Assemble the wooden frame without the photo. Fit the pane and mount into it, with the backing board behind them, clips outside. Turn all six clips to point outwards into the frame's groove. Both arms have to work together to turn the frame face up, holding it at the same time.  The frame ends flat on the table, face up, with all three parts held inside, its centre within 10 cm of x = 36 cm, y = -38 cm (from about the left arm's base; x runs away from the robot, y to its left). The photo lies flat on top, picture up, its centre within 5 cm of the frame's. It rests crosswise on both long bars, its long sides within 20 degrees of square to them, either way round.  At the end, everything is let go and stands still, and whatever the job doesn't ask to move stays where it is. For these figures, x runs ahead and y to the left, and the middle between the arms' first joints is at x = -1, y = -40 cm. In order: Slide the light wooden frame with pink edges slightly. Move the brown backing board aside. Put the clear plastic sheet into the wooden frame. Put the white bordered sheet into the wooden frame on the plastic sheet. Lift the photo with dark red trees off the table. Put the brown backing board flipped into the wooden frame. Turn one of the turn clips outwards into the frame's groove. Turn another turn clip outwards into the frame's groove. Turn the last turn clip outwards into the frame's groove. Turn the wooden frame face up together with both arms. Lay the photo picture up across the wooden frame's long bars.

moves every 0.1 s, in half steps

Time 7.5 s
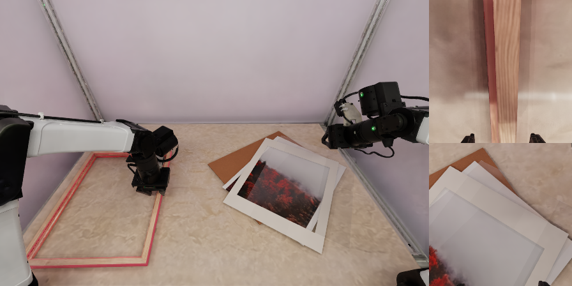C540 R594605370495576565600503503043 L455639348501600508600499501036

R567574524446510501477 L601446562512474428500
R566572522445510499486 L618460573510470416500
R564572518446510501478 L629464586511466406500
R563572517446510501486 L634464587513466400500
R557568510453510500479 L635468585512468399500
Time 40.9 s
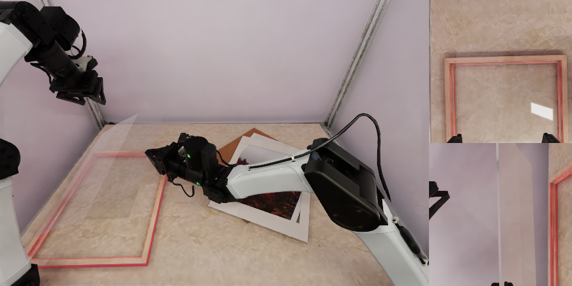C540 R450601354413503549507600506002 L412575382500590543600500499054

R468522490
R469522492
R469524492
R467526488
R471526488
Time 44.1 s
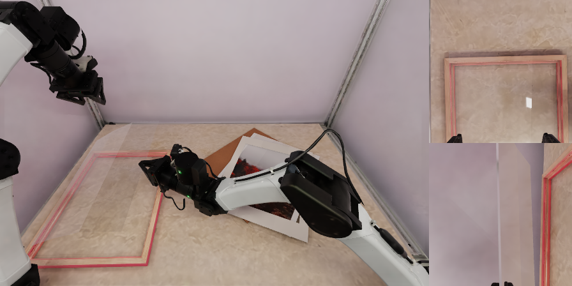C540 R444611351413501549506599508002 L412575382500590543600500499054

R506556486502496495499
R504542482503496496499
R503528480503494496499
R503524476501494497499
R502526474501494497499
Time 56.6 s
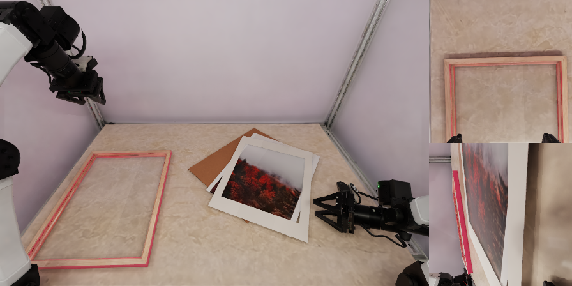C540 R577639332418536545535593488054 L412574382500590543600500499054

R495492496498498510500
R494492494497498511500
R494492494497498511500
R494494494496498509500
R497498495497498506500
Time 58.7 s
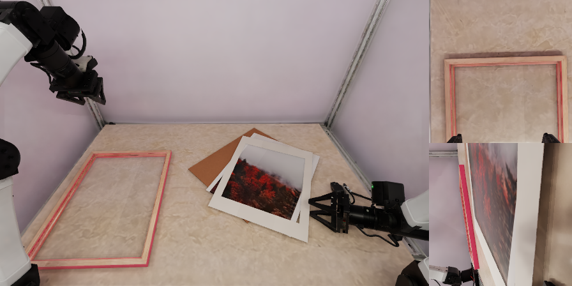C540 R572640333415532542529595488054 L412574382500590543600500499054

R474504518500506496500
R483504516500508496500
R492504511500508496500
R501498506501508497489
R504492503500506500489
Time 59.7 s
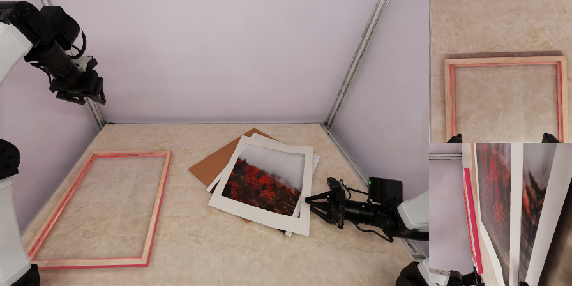C540 R570637335416530544529595489020 L412574382500590543600500499054

R503476492499502507488
R501482493500502504483
R501486493500502504490
R499492494
R500496491
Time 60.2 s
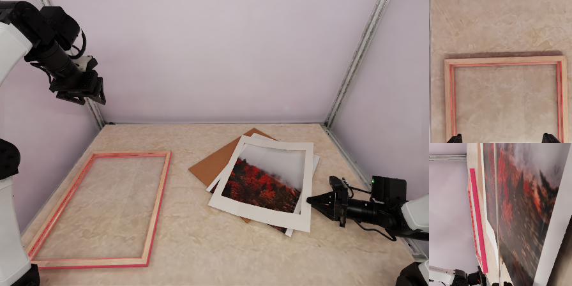C540 R570634335415528544527596489001 L412574382500590543600500499054

R499496494
R499496494
R500494496
R500494500
R501494502
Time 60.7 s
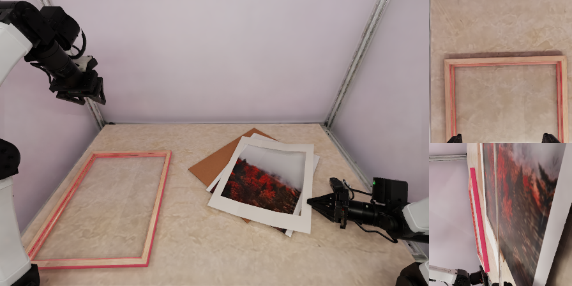C540 R570634334415528545526596488001 L412574382500590543600500499054

hold
hold
hold
hold
hold
R487462505501500502500
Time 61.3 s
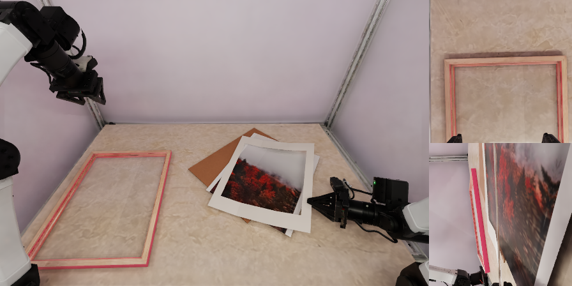C540 R570634334415528545525596489001 L412574382500590543600500499054

R473424510504498507500
R460390514505498509500
R453382518499498512500
R454388524491502514500
R459392529487506514500
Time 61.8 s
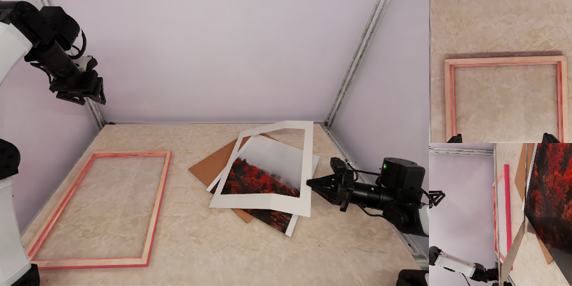C540 R563612336412518544519598500001 L412574382500590543600500499054

R453400527486506512500
R449402527488506511500
R433416524489506510500
R421430521491504509500
R413452519492504506500
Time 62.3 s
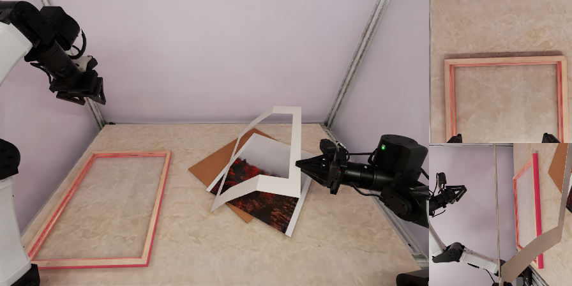C540 R550595336409513539513599498001 L412574382500590543600500499054

R411464520496504505500
R418472525499508503500
R416480524501508502500
R413478523505506502500
R407476522509504504500
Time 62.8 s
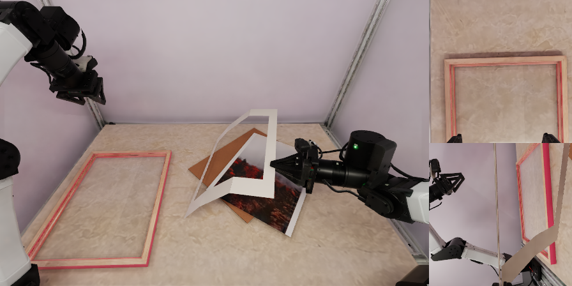C540 R533594334407514533513599494001 L412574382500590543600500499054

R429476524509506504500
R429476524509508504500
R423472520510506506500
R406470520510504506500
R421474517510502506500
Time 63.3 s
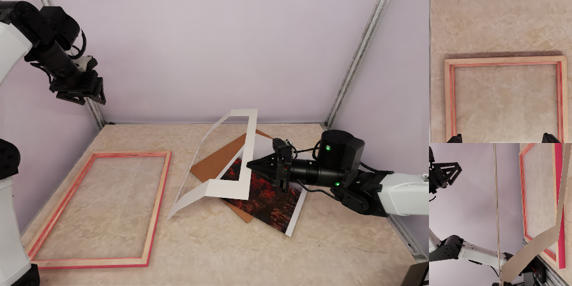C540 R518594333405514529513599495001 L412574382500590543600500499054

R422476514510504506500
R420474515510504506500
R404474515510502506500
R418476512508502507500
R419478509508502507500
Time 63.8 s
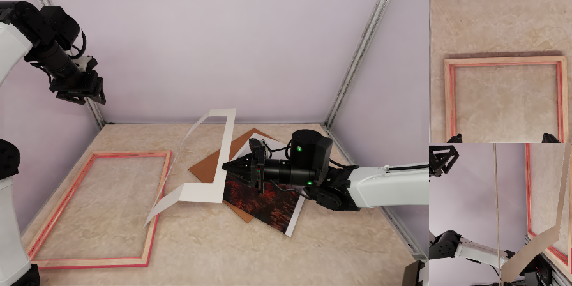C540 R504594332404513524513599497001 L412574382500590543600500499054

R417478510508502507500
R402476511508500507500
R416478508508502507500
R416480504508500507500
R414482505508502507500
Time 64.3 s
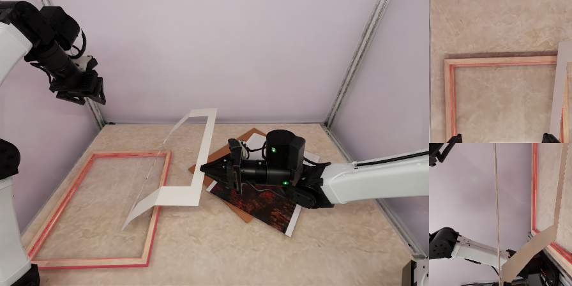C540 R490593331403512519512599499001 L412574382500590543600500499054

R399478506508500507500
R417482505506502506500
R416486499506500506500
R413488498505500504500
R398490500505498504500
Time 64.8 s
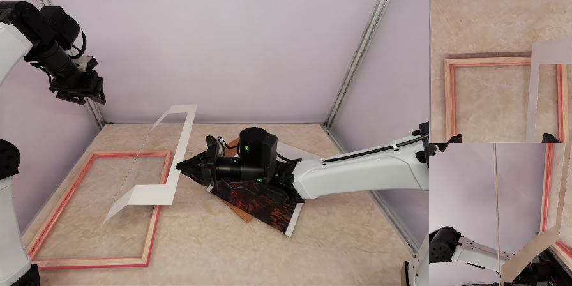C540 R475591330402509516509600502001 L412574382500590543600500499054

R417496501
R417502496503500501500
R414504496502500499500
R397498498503498501500
R415502497
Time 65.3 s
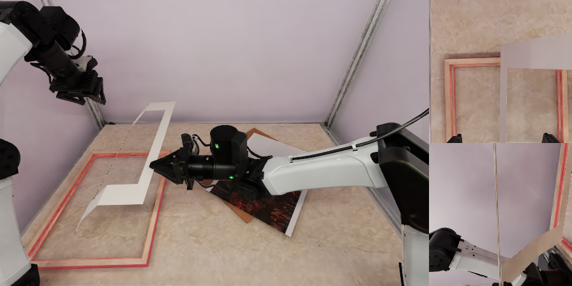C540 R460590330401506511507600504001 L412574382500590543600500499054

R416510490501498497500
R418512491501500497500
R413506494502500499500
R428510493
R439516491501502497500
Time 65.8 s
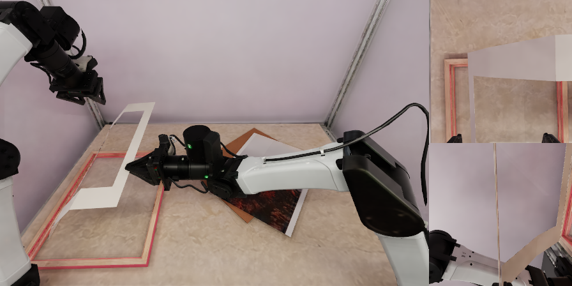C540 R447590328400506506506600504001 L412574382500590543600500499054

R448516491
R451514497502504499500
R454514495
R462514493
R465514494
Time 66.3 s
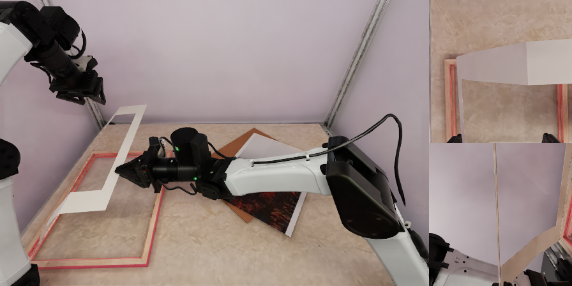C540 R441592327400507505507600504001 L412574382500590543600500499054

R469514492
R468512494503506501500
R467516493502506499500
R469514494502506499500
R475512495502506499500
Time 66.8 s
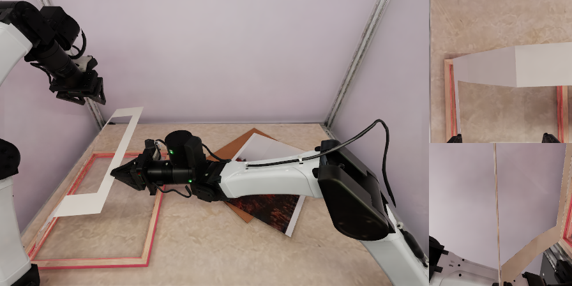C540 R438593327400507505507600504001 L412574382500590543600500499054

R479508495503506501500
R483504498503506501500
R483504498503506501500
R483504498503506501500
R485506497
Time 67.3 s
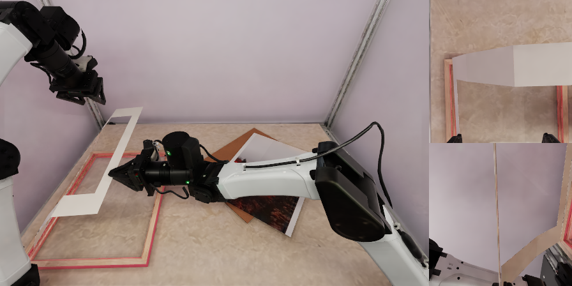C540 R437593326400507506507600504001 L412574382500590543600500499054

R489506497
R496502500
R499498503
R502494504
R501496502
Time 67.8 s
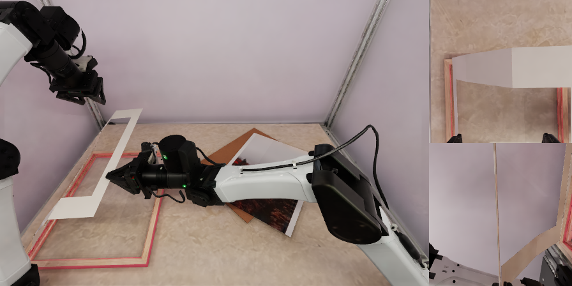C540 R436594326401507507507600505001 L412574382500590543600500499054

hold
R502496499
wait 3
R495502496503500501500
R491506491504500503500
R485510490506500503500
R482514491507502505500
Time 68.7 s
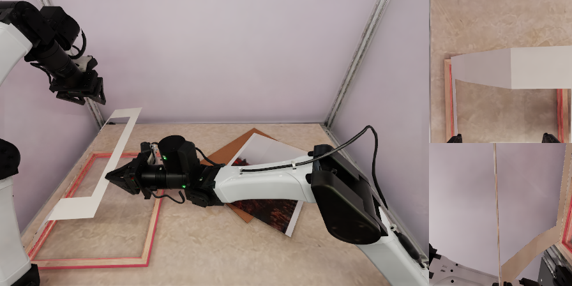C540 R435595325401507507507600506001 L412574382500590543600500499054

R489524492505502504500
R498530496505502504500
R509532500
R514542501
R516554501
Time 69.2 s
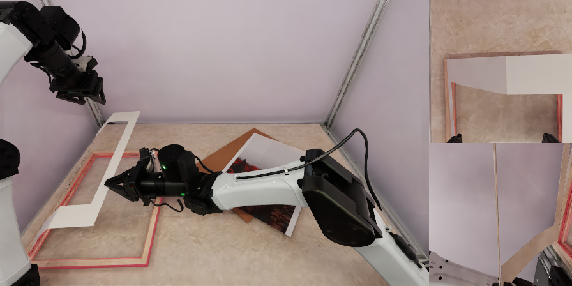C540 R435600323400506507506599508001 L412574382500590543600500499054

R516552501
R512540496
R507530492
R506522490501500502500
R505518488
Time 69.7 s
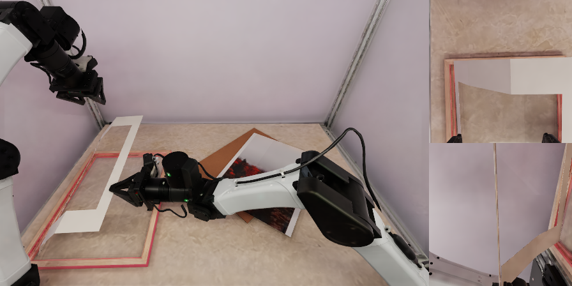C540 R436603323400505507506599509001 L412574382500590543600500499054

R506518490500500500500
R505518488
R503514485498498501500
R504512482
R504510486
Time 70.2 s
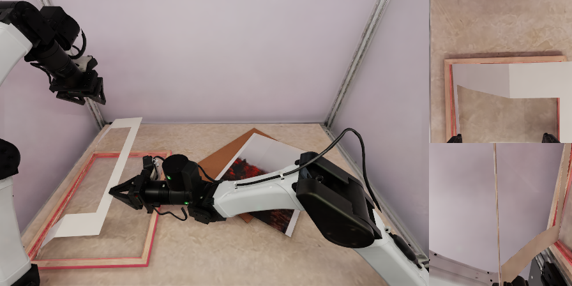C540 R436604321400505506506599509001 L412574382500590543600500499054

R506512490
R505510497496500500500
R506510503494500501500
R506512508491500500500
R505512509488500499500
R505512509487500500500
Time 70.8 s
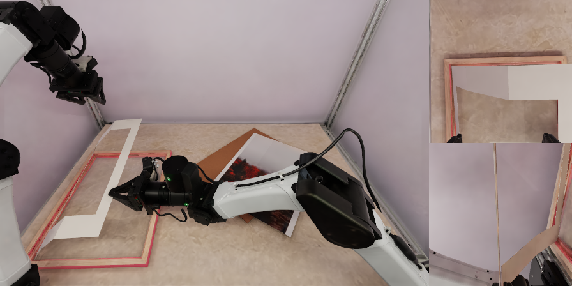C540 R436604321400505506506600508001 L412574382500590543600500499054

R503514510484500499500
R503514514484498499500
R504516516482498500500
R520538517487500498500
R539558513490502494500
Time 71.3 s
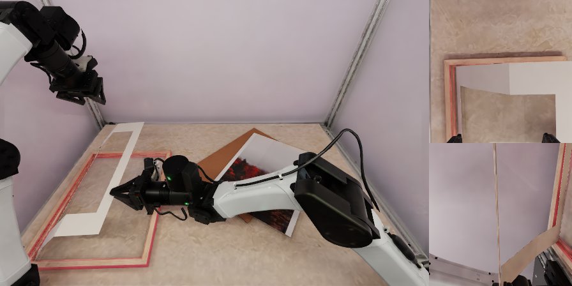C540 R436606322400506507506600503001 L412574382500590543600500499054

R552578509494502492500
R559588509495502491500
R554570508499500494500
R545552508502498499500
R533534507
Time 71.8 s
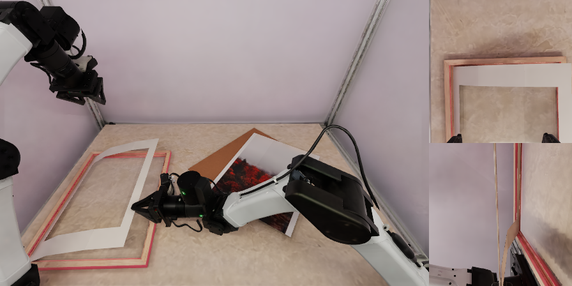C540 R445623322401514508514599500001 L412574382500590543600500499054

R526534507503498501500
R522538507502498499500
R522550507
R522554507499500494500
R522554507499500494500
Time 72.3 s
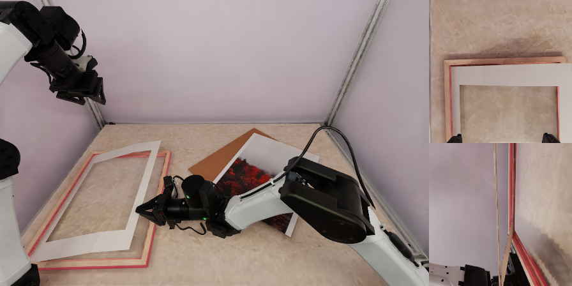C540 R446627322401514508515599501001 L412574382500590543600500499054

R520546508499500494500
R517540507
R517542507
R517546507
R519546506497500495500
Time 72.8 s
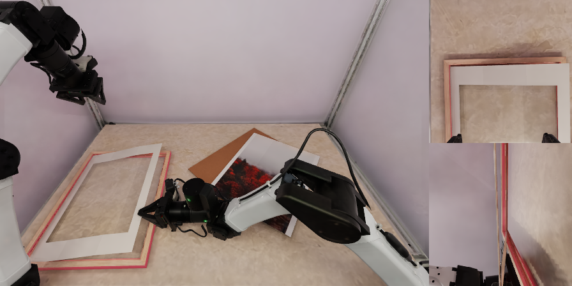C540 R447630322402516508516599502001 L412574382500590543600500499054

R519540506
R517532507
R517526507
R516524505
R516524505
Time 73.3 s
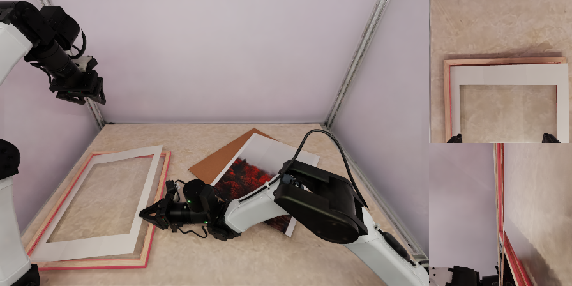C540 R447632322402516508516599501001 L412574382500590543600500499054

R516524505
R514522506
R509514504
R504504503
hold
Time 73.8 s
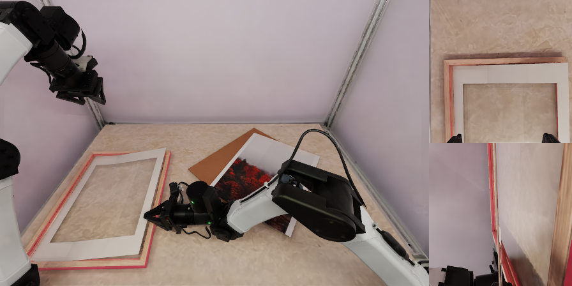C540 R449635323402518507518598500001 L412574382500590543600500499054

R498494501
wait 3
R491500500
R485500501501500497500
R478502500
R471500502
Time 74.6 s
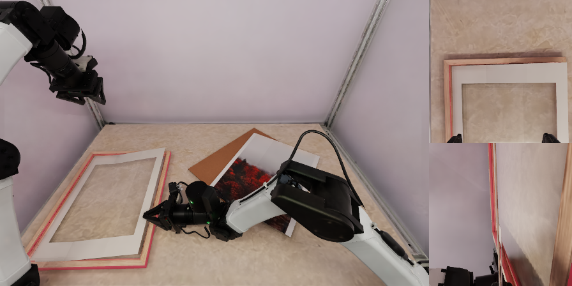C540 R448635324402518507518598501001 L412574382500590543600500499054

R477498499
R483500498
R486502494500500482514
R481500494499500469508
R479498495500500457511
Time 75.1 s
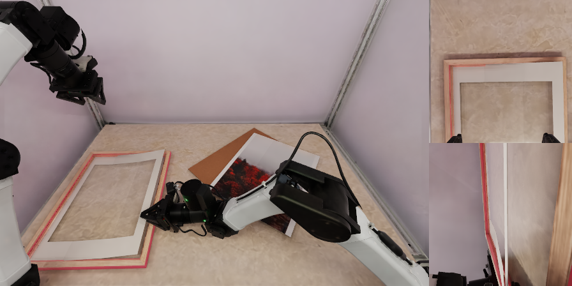C540 R447638324403525507525597501010 L412574382500590543600500499054

R480488492500500453500
R485476492501502450510
R488466490502502449507
R490462485504502448511
R496464484503500446507
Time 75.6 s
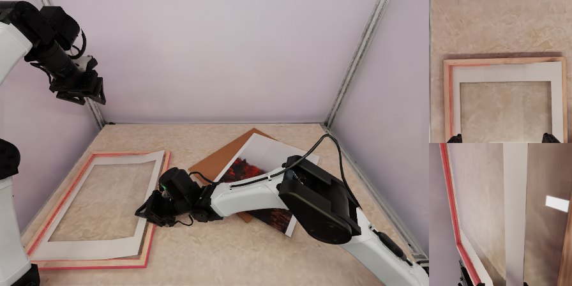C540 R443638326414550507550587501023 L412574382500590543600500499054

R514468484503500458505
R534480482499500469500
R553504481498502474500
R555490480498502483500
R544452486502502495500 L525518500498506501493
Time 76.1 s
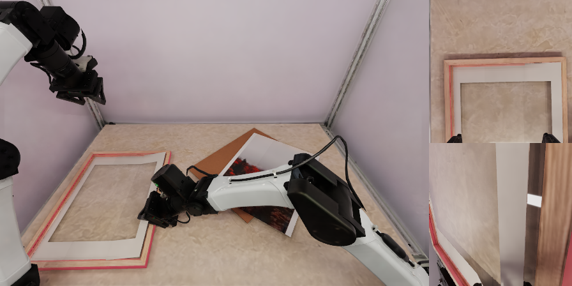C540 R447640324422563506563578501025 L412575382500590543600500499053

R538430491 L547536500496512502493
R537430497 L568554500495518503495
R528436501 L558538503498514501500
R535434506 L556528507503514501492
R544432511505504504500 L555526510504514500492
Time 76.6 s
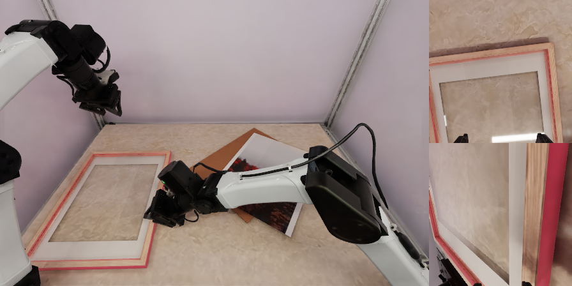C540 R453637322424564506565576501025 L423584381503593537599501489043

R556428511503504505500 L564542505501516502495
R542426512504504507500 L554534503501514502500
R549426515504506512505 L559534505501514502492
R559434517505506513505 L558536508501514502492
R578446515502508512500 L565550507497516504495
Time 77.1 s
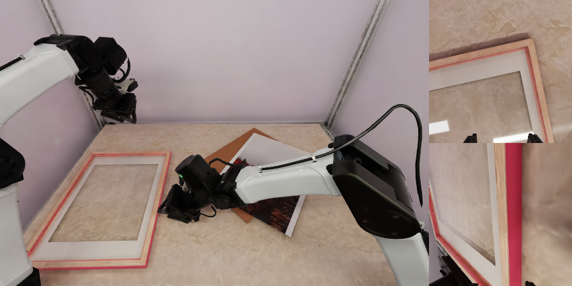C540 R465634324424565508565576498030 L435591380507593536598501479033

R560444516504508512500 L548550506496512505500
R559438521506508515500 L556560507493514504492
R560438520505508518500 L557570509491516505492
R577446518504508516500 L565580508489518506495
R565448520504508516500 L554574508489516506500
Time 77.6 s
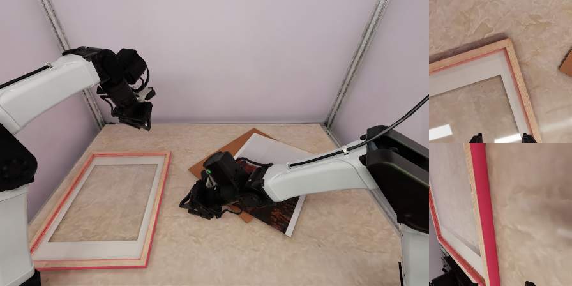C540 R480632328423562513562578494030 L446598381509594533595501470026

R563446521504508516507 L561574504489518506492
R564446518505508518507 L563572503491518505492
R578454515504508516500 L572574503491520505495
R565454516505506513500 L560566502491518505500
R564452518506508515500 L563566503491520505492
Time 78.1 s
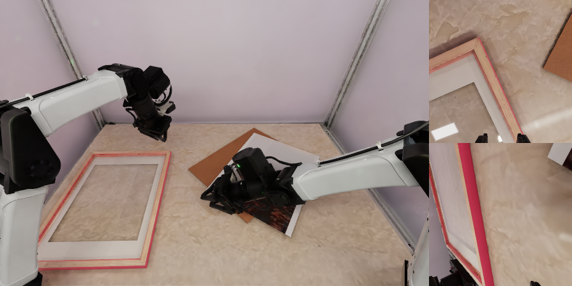C540 R494629333421558518558581490037 L458610380509596526592502460017

R566454517506506515500 L565558507492520502492
R580462514503508514500 L575556510496522500494
R565462516504506512500 L563548508496518500500
R565460516505506513506 L562554501494518501500
R565462511505504513506 L561554500494518501500
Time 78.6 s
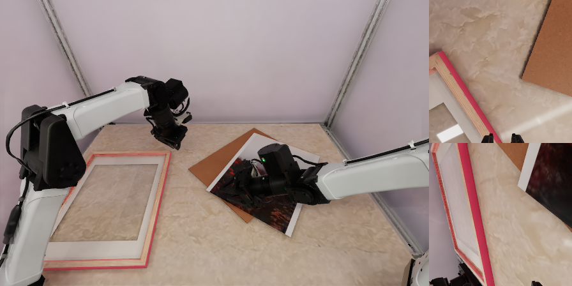C540 R508627337419554524553584487040 L469619380511597523587502451011

R580468510504506512500 L563556503494520501500
R566468510504504512500 L553552502492516502500
R565466511504504512500 L545554499492516502490
R566470510504502512500 L536552495490514503490
R580474510503504510500 L531554490488512504500
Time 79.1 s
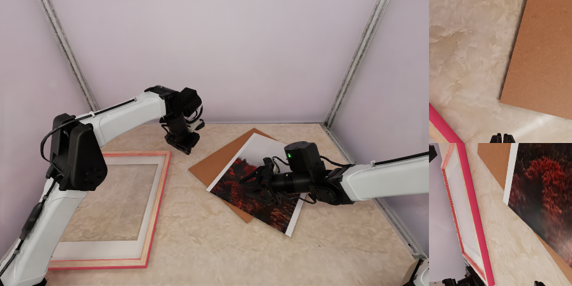C540 R523625341419550529548586484042 L478627382512597520583501445000

R567474507503504510500 L526548493490510503500
R564474505503502510506 L519550488491510505500
R565476504503502510506 L509552486489508506500
R580480505501504511500 L506552490491506505500
R567480503502502508500 L505554493491506505500
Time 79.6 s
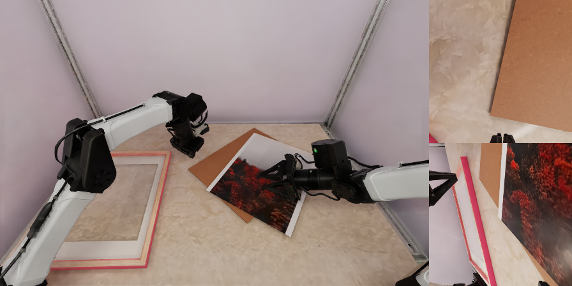C540 R539623346419546536542589481048 L481631381512598519582501442000

R564480500500500509500 L505562493491506505500
R564484498500500509500 L504566491491504505500
R578490497497502508500 L503570489491504505500
R565492495495500507500 L502564490491504505500
R563492491495498507507 L503552492491504505500
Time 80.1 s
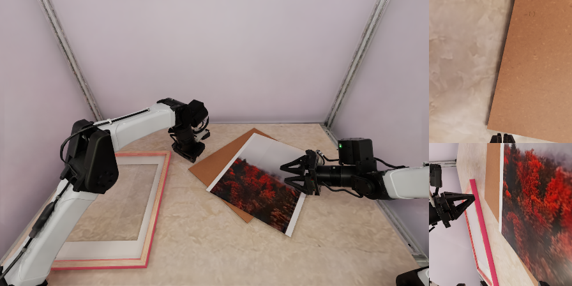C540 R554621350420542543537591481049 L481637381511598517581501442000

R564494489496498509507 L503540492493504504500
R577494491496500509500 L503532492493504504500
R558492490497498506500 L501524493495504503500
R549508472497494506500 L503522492495504503500
R543522461497492506500 L503520492
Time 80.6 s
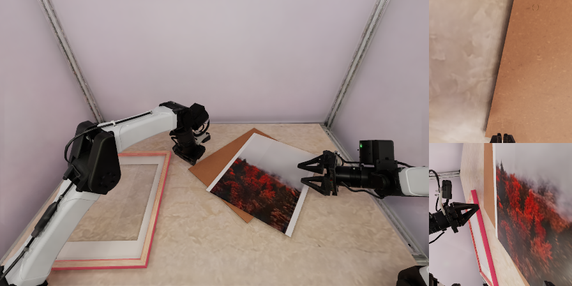C540 R568621351421539546534592480054 L481641381510598515581501441000

R554534456497494506500 L502514495
R549550452492494506500 L501506497
R532556449492490506500
R516552453493488508500 L498494501
R502546461494490510500 L498494501
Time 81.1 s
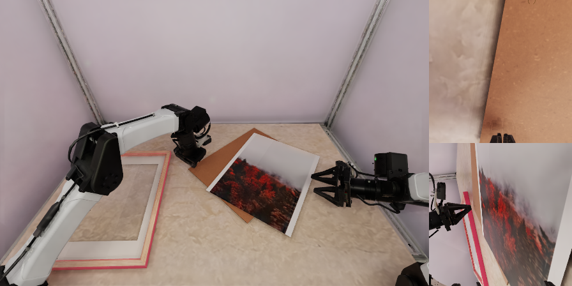C540 R578630347421539547533592480054 L482643380510599514580500440000

R494536472497490511500 L498494501
R489530479498492510500 L497496499
R491514487500494509500 L497496499
R493510490502496508500
R494508492500496509500
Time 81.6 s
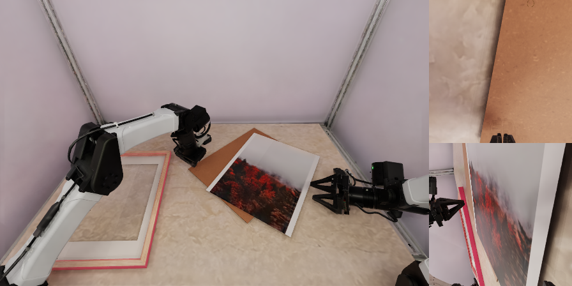C540 R578635345419537546532593481054 L482642380510599514580500440000

R493514490498496510500
R492516489497496511500
R492514489498496510500
R493508490498498510500
R494502489496498509500
